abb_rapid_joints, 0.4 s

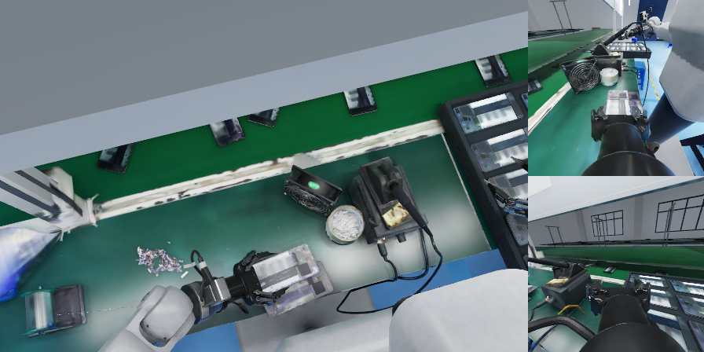R joints -106 69 98 117 38 -24 -68, 296 -437 136, 88 39 -26, 39 -92 -5, 88. L joints 146 -6 -82 -139 -43 9 32, 221 73 34, 12 -79 -60, -99 -14 -1, 75. Camera 135 136 1042, 29 -8 -95, -26 -97 0
T_ROB_R: MoveAbsJ [-106.1,69.1,98.5,116.7,37.7,-23.9,-67.5], vmax, fine, tool0;
T_ROB_R: g_MoveTo 87.8;
T_ROB_L: MoveAbsJ [146.2,-5.9,-82.3,-139.2,-43.1,9.1,31.8], vmax, fine, tool0;
T_ROB_L: g_MoveTo 75.3;

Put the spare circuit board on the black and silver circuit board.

T_ROB_L: MoveAbsJ [150.2,-6.6,-77.9,-144.4,-37.5,8.4,26.0], vmax, fine, tool0;
T_ROB_L: g_MoveTo 33.8;
